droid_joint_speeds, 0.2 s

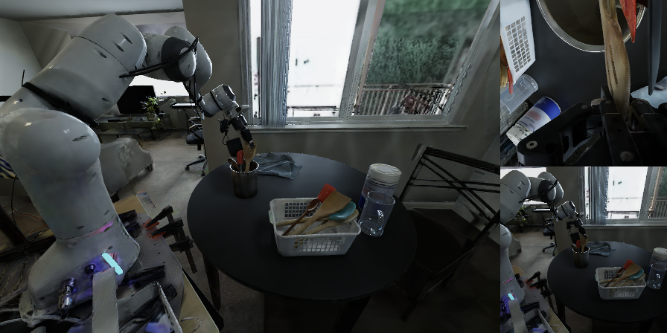R joints 17 49 12 -75 -47 103 73, 680 169 229, 8 -62 -78, 46 72 -52, 12. Camera 68 -495 577, 59 66 -46, 74 -68 -3

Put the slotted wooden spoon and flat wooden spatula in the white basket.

[0.00, -0.01, -0.01, 0.00, 0.00, 0.00, -0.02, 1.00]
